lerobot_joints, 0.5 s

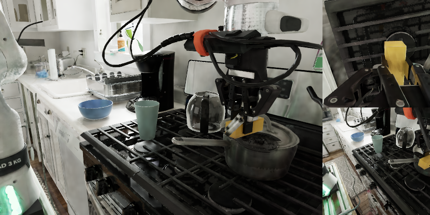R joints -34 -1 -9 -127 0 128 -34, 386 -366 215, 1 -2 -100, 16 99 -1, 28. Camera -10 -605 379, 60 75 -28, 78 -63 0
{"j1.pos": -34.3, "j2.pos": -0.6, "j3.pos": -9.3, "j4.pos": -127.0, "j5.pos": 0.3, "j6.pos": 128.2, "j7.pos": -34.2, "grip.pos": 31}

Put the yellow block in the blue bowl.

{"j1.pos": -31.1, "j2.pos": -8.9, "j3.pos": -5.4, "j4.pos": -135.8, "j5.pos": -0.5, "j6.pos": 127.8, "j7.pos": -27.5, "grip.pos": 0}
